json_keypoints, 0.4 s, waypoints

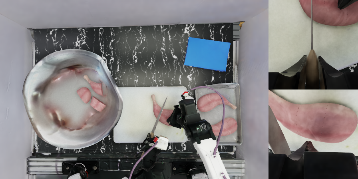R 287 -173 73, 6 24 -97, -32 -92 -24, 0. L 206 -81 85, 70 -24 -68, -38 -92 -6, 20. Camera 455 0 852, -2 1 -100, 0 -100 -1
{"right": {"points": [279.9, -201.8, 189.3, 290.2, -164.2, 75.4, 283.8, -182.5, 70.5]}, "left": {"points": [122.7, -52.3, 166.6, 198.6, -99.7, 84.1, 213.7, -62.7, 86.5]}}

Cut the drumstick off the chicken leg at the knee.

{"right": {"points": [283.5, -204.8, 194.3, 297.8, -163.8, 82.0, 290.7, -181.6, 76.4]}, "left": {"points": [128.5, -58.2, 173.2, 208.0, -102.6, 94.4, 215.9, -84.3, 94.6]}}
